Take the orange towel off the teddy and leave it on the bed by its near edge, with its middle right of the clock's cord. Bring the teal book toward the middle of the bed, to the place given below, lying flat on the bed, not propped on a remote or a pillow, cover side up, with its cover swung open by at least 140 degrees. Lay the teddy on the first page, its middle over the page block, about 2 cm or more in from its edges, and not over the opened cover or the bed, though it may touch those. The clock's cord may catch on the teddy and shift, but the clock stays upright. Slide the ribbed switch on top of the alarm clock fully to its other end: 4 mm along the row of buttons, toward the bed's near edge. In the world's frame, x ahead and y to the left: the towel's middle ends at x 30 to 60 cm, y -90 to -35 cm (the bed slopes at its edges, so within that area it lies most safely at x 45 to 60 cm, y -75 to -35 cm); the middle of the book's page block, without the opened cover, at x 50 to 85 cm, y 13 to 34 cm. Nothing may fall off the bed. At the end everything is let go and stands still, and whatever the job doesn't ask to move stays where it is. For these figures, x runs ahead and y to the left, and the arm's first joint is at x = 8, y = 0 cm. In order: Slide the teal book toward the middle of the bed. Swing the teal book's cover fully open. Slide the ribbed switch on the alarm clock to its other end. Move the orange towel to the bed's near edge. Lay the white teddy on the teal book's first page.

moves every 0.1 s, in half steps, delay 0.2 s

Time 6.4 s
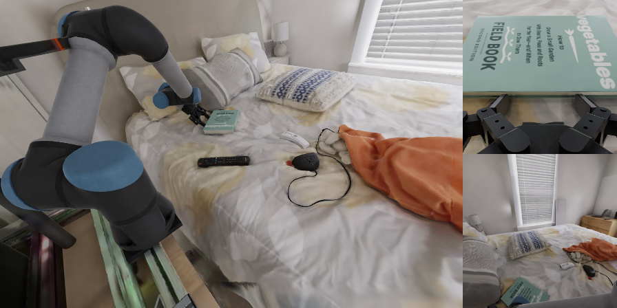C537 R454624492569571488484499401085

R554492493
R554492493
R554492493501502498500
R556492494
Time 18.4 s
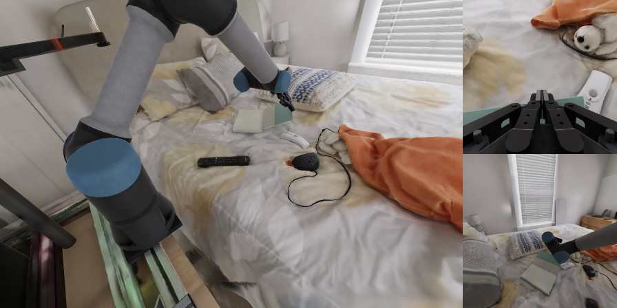C537 R563602455552584486467504406001

R507536282547568561499
R488528270556578567499
R471516270563586570499
R458500288566590567499
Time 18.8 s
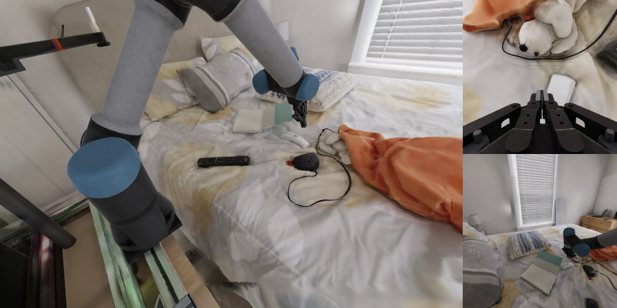C537 R568609425522597493440508421001

R451486316564588561499
R452474348559580553499
R458470383550568543499
R467472419538552530499
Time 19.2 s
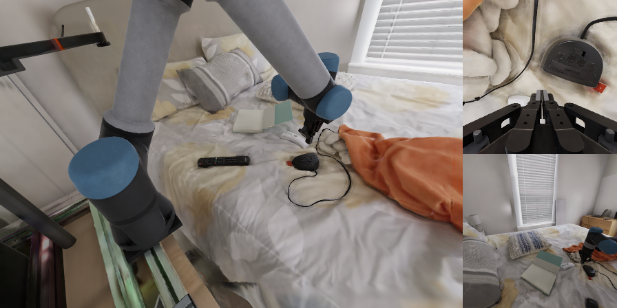C537 R563610400496599517414505450001

R479480449525534518499
R487486472515520510499
R495492485509510505499
R498494493503504503499
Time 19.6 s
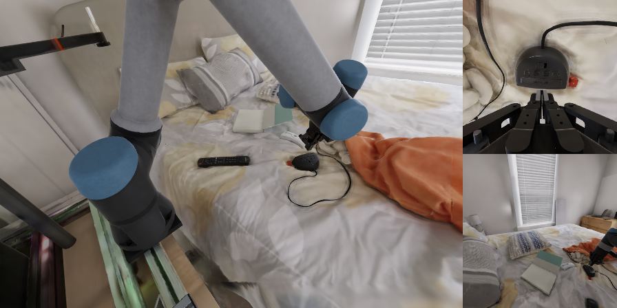C537 R559607391490594532405501469001

R499496497
R501496498
R500496500
R502496501
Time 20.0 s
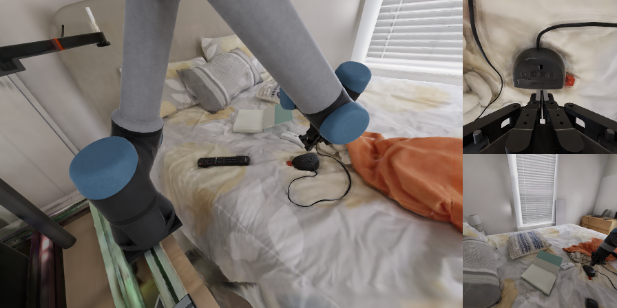C537 R559607390489593534405500470001

R502496501
R504498501
hold
hold
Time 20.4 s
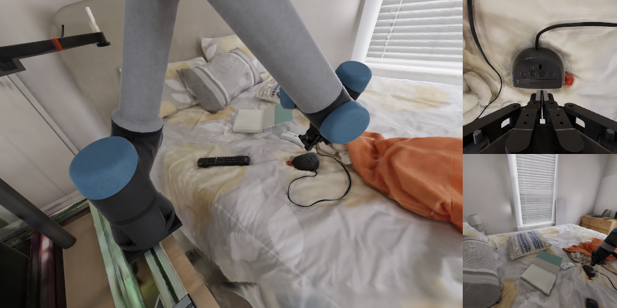C537 R558606390489593534405499470001

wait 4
R503512497504500501499
R507524494505500504499
R509534493509500505499
R513542490510500508499
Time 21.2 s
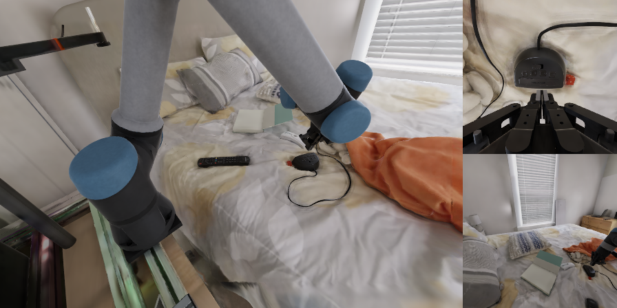C537 R559606390489593534404500470001

R513546488510498508499
R515548489510498508499
R513548488509498510499
R510542491508498507499
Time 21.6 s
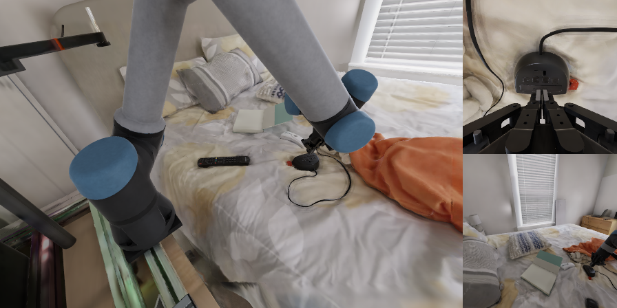C537 R561611389486592538405498470001

R507536492504500506499
R502528494
R500524496
R499518497
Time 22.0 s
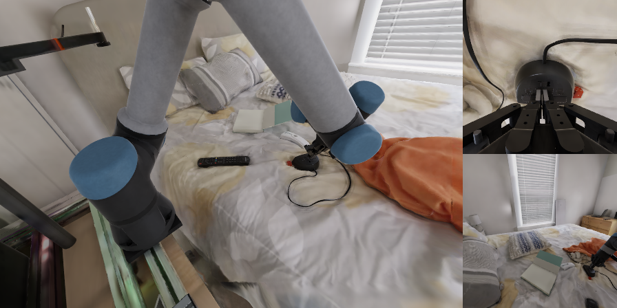C537 R562615388484590540405497469001

R499516497
R499514497
R497512497
R495512496
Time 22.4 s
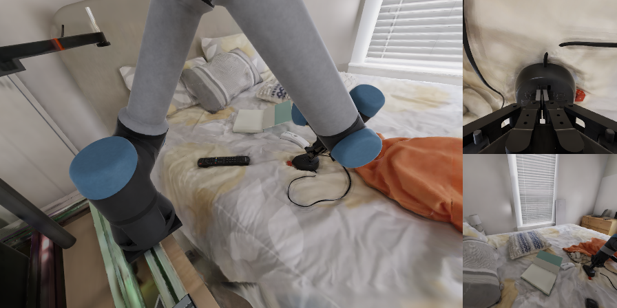C537 R562617388484590540405497469001

R500500500500500500499
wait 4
R499502497
R499504497
R499504497
R499506497
R498506499
R496508499
R496508499
R496508499
R496508499
R496508499
R494508498
R494508498
R494508498
R494508498
R494508498
R494508498
R494508498
R494508498
R494508498
R494508498
R494506498
R493506497
R491506496
R489504496
R489504496
R487504495
R487504495
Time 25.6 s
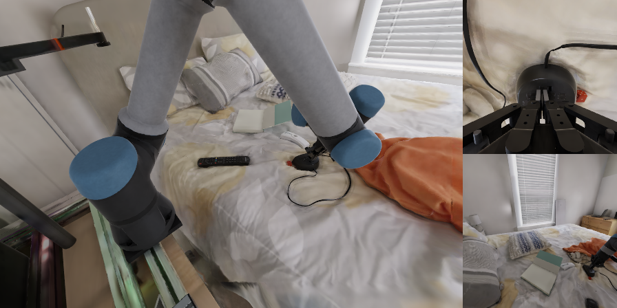C537 R563617388485590541405498469001

R487504495
R487504495
R487504495
R487504495
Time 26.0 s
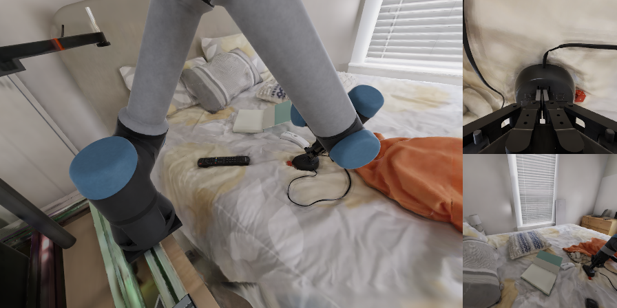C537 R562617388485590541405498469001

R489504496
R489504496
R491506496
R491504496
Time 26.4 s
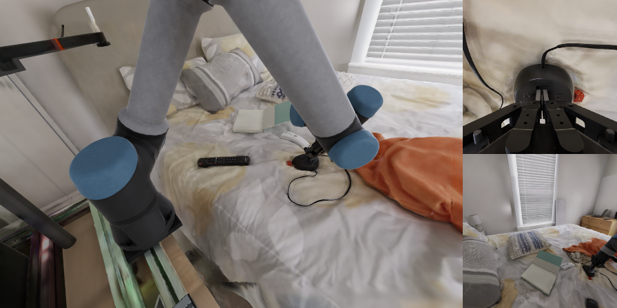C537 R562617388485590541405498469001

R491504496
R491504496
R491504496
R491504496
R491504496
R491504496
R491504496
R491504496
R491504496
R493496497
R493490497
R493478497499500502540
R495466496499500502540
R497456497499500502540
R497452497500500500540
R499448497500500500528
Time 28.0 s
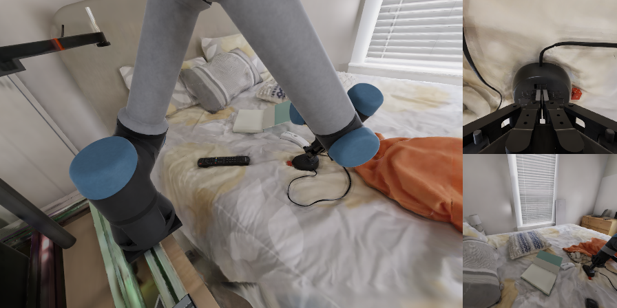C537 R561615388484590541405497469008

R501446498500500500513
R501444498
R503444499
R503454499
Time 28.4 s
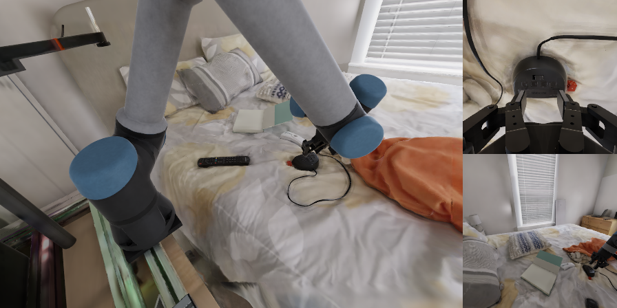C537 R561609387484590540405496469042

R503466499
R503476499
R503484499
R503488499
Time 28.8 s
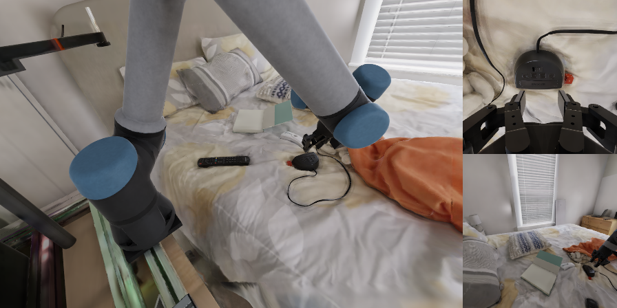C537 R560604387483590540405496469043

R503492499
R503496499
hold
hold
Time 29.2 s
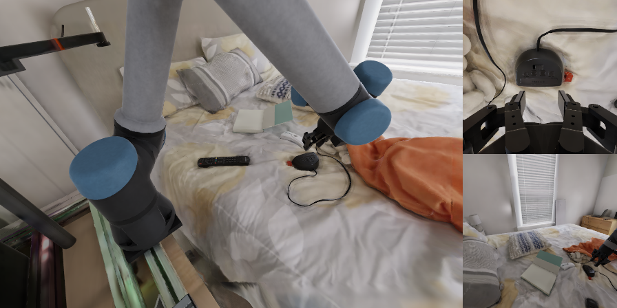C537 R561603387484590541405497469043

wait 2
R510502497498502499500
R538500496493504497500
R582496489487510495500
R631490484477516493500
R680484480470524488500
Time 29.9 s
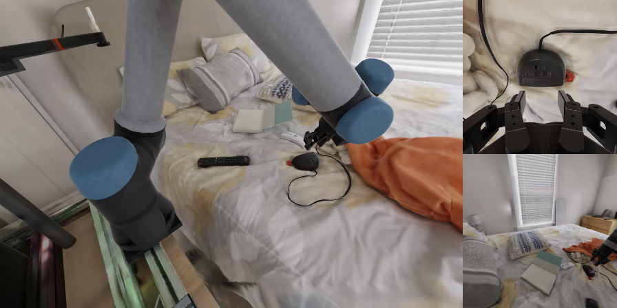C537 R564602387485591539404497470043

R719474478465532486500
R749466477460538482500
R766454477457544477500
R706464483469536481500
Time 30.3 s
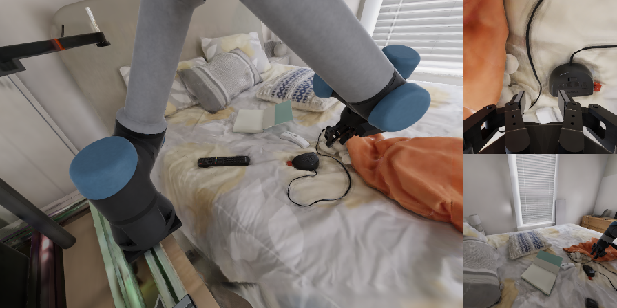C537 R586599384494596529402499481043

R705458485467538479500
R700450488471540476500
R704442489470544473500
R697438491472546472500
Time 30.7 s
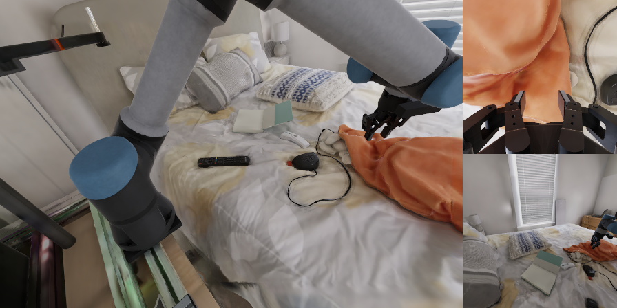C537 R614593381507599514400507497043

R676440493475544471500
R643448496480538475500
R603462499486528482500
R564478501492518488500
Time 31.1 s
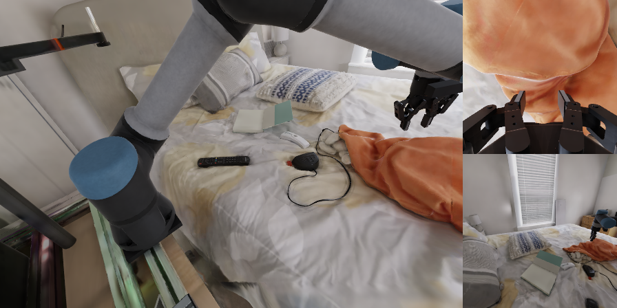C537 R638585379520598500403520514043

R535492503496510494500
R516502504
R506508507
R500512506
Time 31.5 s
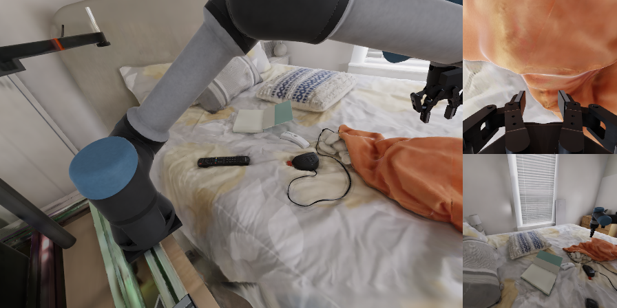C537 R646581379525597495406526520043

R498514506
R498512506
R499510504
R499506504
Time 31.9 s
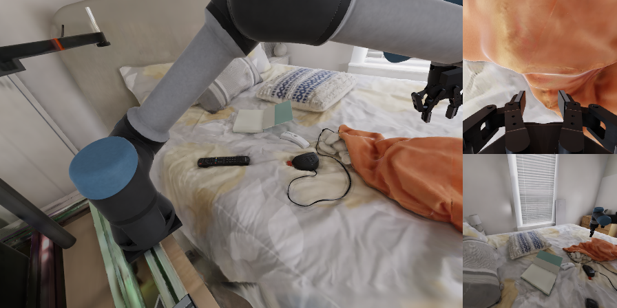C537 R646581379525597495406526521043

hold
hold
hold
hold
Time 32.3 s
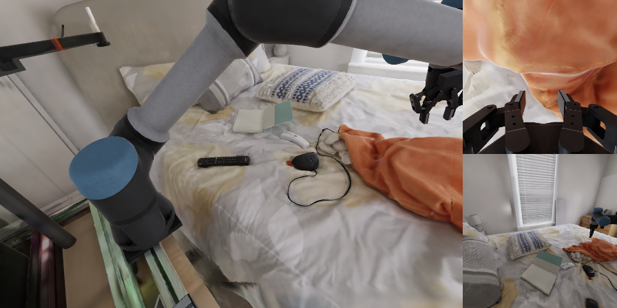C537 R646582380525597495405525520043

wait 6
R510532495
R528600494500498500500
R536636490
R531622491
R522590493
R513554494
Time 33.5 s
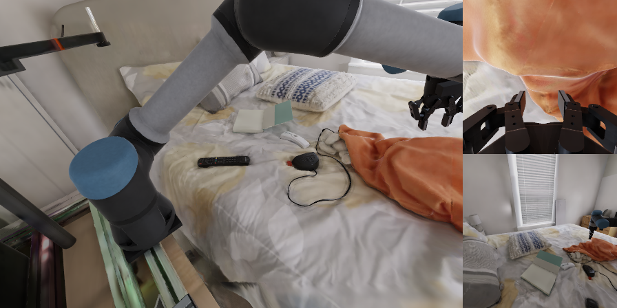C537 R648593379525597495405525520043

R508530497
R505518498
R503510499
R501504498
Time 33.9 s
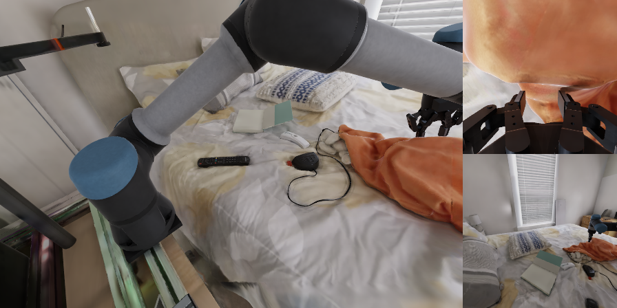C537 R650599379525597495405525520043

hold
hold
hold
hold
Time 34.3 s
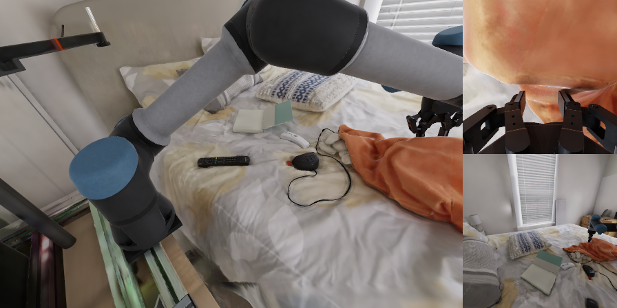C537 R650600378525597495405525520043

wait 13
R502498473
R502496400
R495492297
R475490188
R474492224
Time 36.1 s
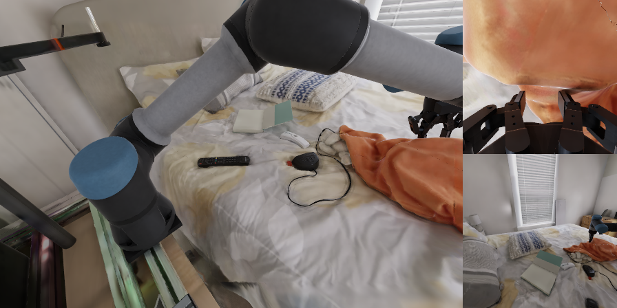C537 R650599372525597495405525520043

R474496290
R448496252
R417494206
R424494247
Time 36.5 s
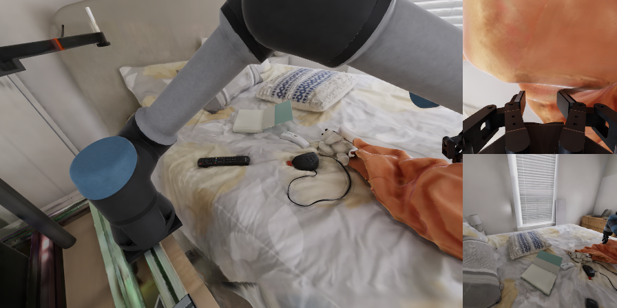C537 R647598340525597495405525520043

R437496308
R419496299
R407496299
R407498314
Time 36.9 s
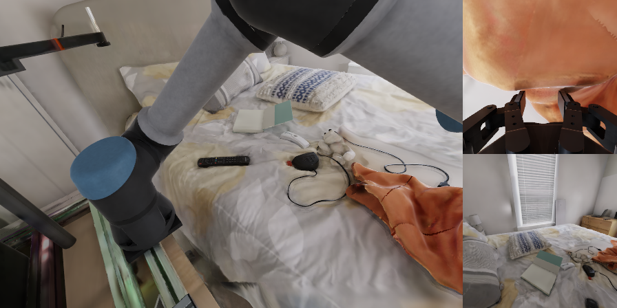C537 R639597311525597495405525520043

R426500358
R451502410
R471504452
R487504478
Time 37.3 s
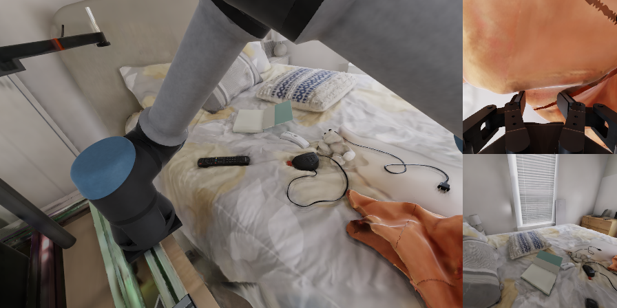C537 R629596291525597495405525520043

R494504489
R498502495
hold
hold
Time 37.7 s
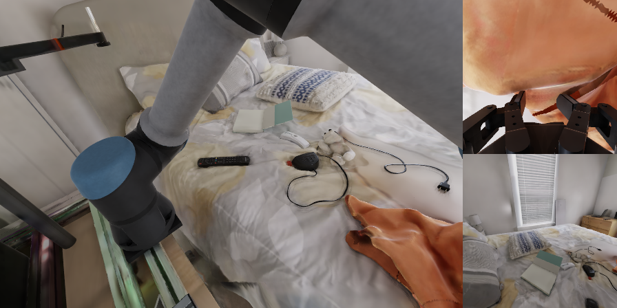C537 R627596288525597495405525520043

R503500503
R502500505
R502500505
R503500503
R503500503
hold
R504496512498498499517
R505494521498498499517
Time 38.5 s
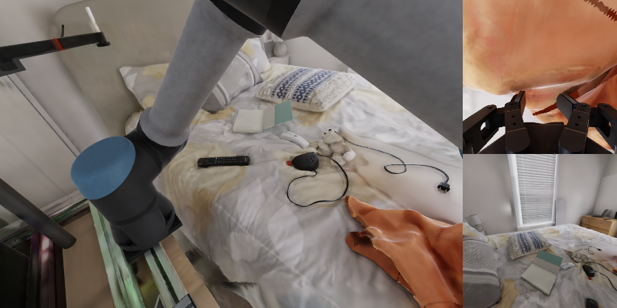C537 R627596288525597495405525520043

R506490528498498499517
R505490526498498499517
R504478523500500500529
R504466519500500500525
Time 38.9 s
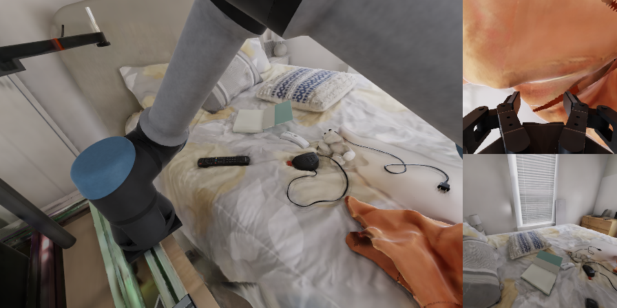C537 R628596290525597495405526519060

R504456517500500500525
R503450514501500498525
R504446512499500497512
R504444512
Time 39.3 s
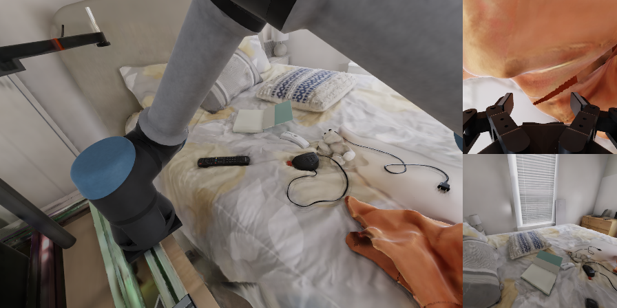C537 R628593293525597495405525519084

R504444512
R503456510
R503468508
R503478503
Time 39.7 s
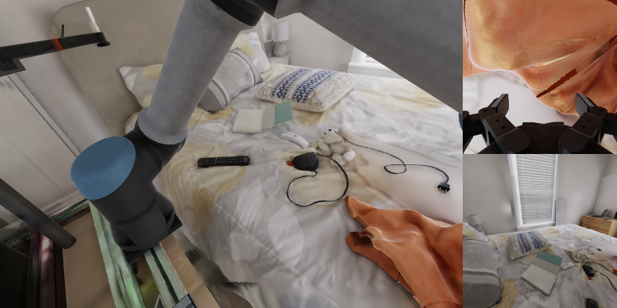C537 R628587294525597495405526519085

R501486503
R502488501
R500490500
R500492500
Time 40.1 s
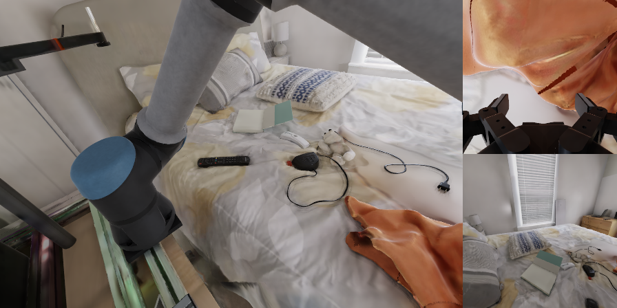C537 R629586295525597495405526519085

R500494500
hold
hold
hold
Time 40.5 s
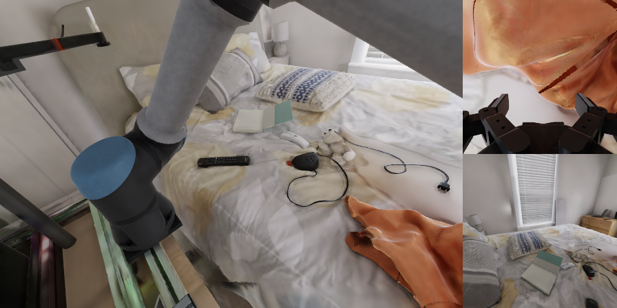C537 R629584295526596494405526519085

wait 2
R499508530501498503500
R496524614505492508500
R482544729507484516500
R483542716507486516500
R455562811507480522500
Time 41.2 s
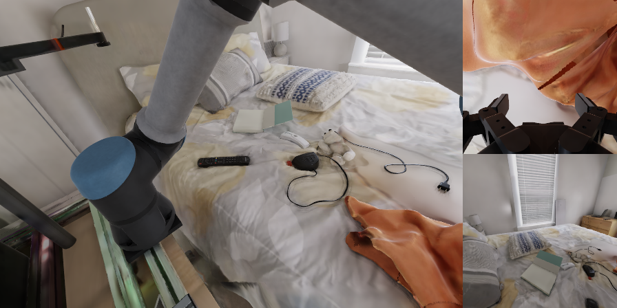C537 R629585302525597496405525517085

R457554743505484519500
R421568821505480526500
R431558750503484520500
R390568811501478526500
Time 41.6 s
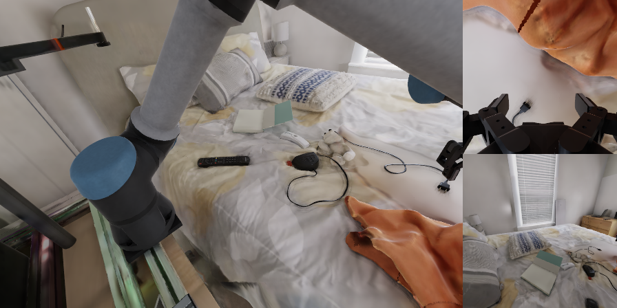C537 R625590335518598500402518510085

R408556737500484522500
R374562775497480525500
R398550703497486518500
R381552711496484520500
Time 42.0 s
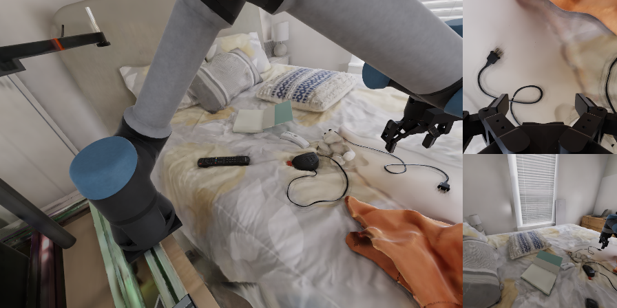C537 R614596368509600502400509503085

R393546675496486516500
R416538628498490512500
R442530583496494509500
R466522543498496506500
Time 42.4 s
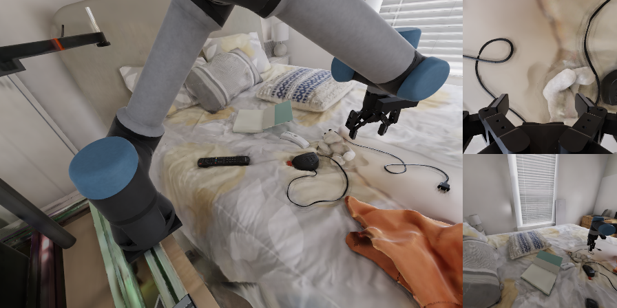C537 R602600392502600501400502496085

R479518520
R488516508
R492514503
R494512500
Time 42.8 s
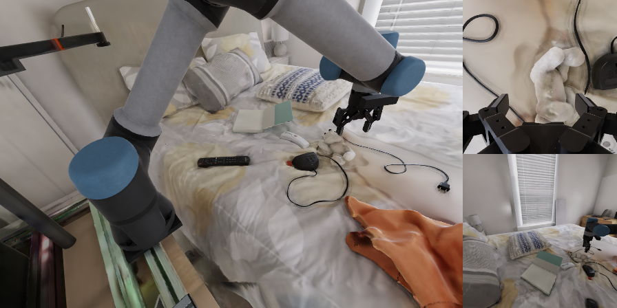C537 R598601397501600500400501495085

R496510499
R499506497
hold
hold
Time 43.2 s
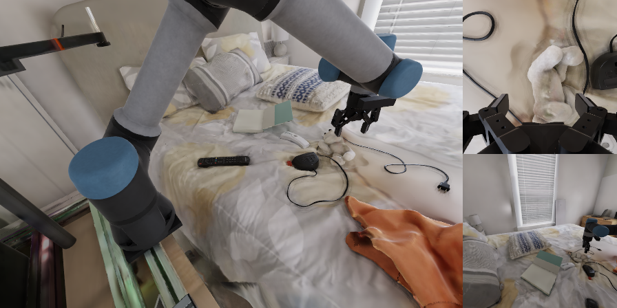C537 R597603398500600500400500494085

hold
R503496499
R503496499
R503496499
R503496499
R503496499
R503496499
hold
R497538501500490500500
R488614504500472500500
R479652505500462500500
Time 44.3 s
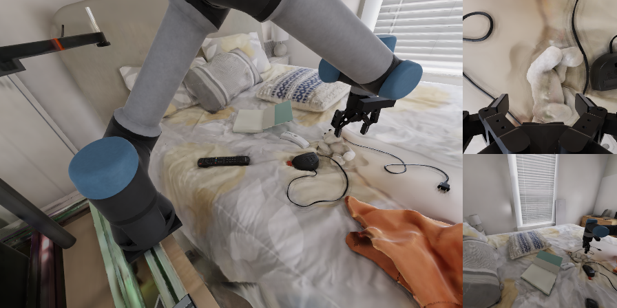C537 R597603397500600500400500494085

R479638505500466500500
R481602504500476500500
R486562503500486500500
R488536504499492502500
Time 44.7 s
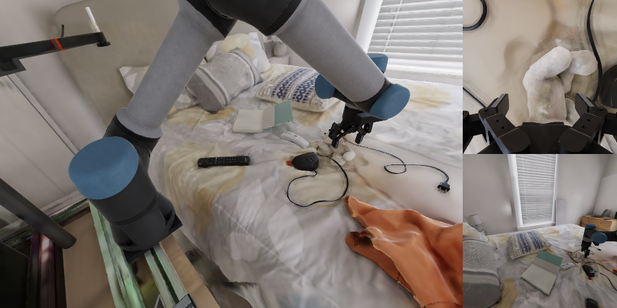C537 R596618397500600500402500481085

R490522503
R492514503
R492510503
R495506502
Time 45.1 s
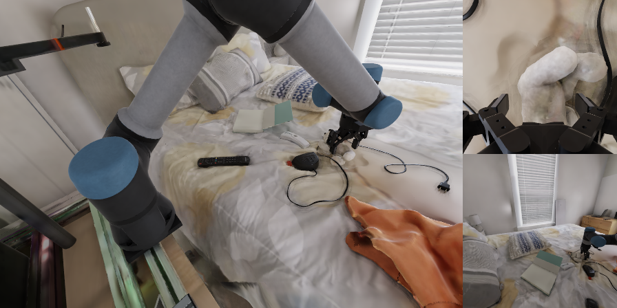C537 R595622398500600500402500478085

R497502501
hold
hold
hold
